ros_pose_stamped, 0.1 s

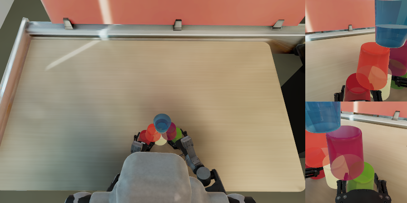R 360 -94 47, 84 43 -35, 46 -89 1, 67. L 346 57 47, 90 -29 -34, -31 -95 -1, 66. Camera -11 19 1209, 43 0 -90, 1 -100 0
right_pose: {position: {x: 0.3599, y: -0.0944, z: 0.0467}, orientation: {x: -0.796, y: -0.197, z: -0.557, w: 0.130}}
right_gripper: {position: 0.0666}
left_pose: {position: {x: 0.3462, y: 0.0568, z: 0.0472}, orientation: {x: 0.807, y: -0.132, z: 0.569, w: 0.087}}
left_gripper: {position: 0.0664}

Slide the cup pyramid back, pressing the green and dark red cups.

right_pose: {position: {x: 0.3752, y: -0.0876, z: 0.0466}, orientation: {x: -0.795, y: -0.195, z: -0.558, w: 0.136}}
right_gripper: {position: 0.0535}
left_pose: {position: {x: 0.3630, y: 0.0518, z: 0.0472}, orientation: {x: 0.807, y: -0.136, z: 0.567, w: 0.095}}
left_gripper: {position: 0.0531}
